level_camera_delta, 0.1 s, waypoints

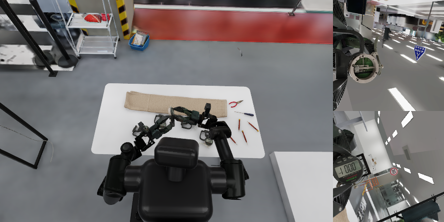R 52 1065 611, -96 -17 20, 13 35 93, 56. L 52 1092 580, 78 -27 56, -34 -94 1, 85. Camera 1304, 1 86 50, 100 -1 0

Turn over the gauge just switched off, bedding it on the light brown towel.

R500500500500500500513 L500500500501500500458
